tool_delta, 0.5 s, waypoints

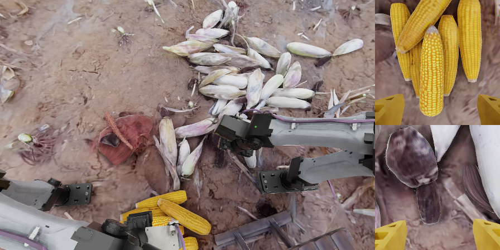R 194 694 227, -2 98 18, 97 7 -24, 57. L -81 588 -56, 17 99 4, 15 1 -99, 63. Camera 991, 3 91 41, 100 -4 0

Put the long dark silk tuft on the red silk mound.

R462489524504493496501 L500500500500500500501
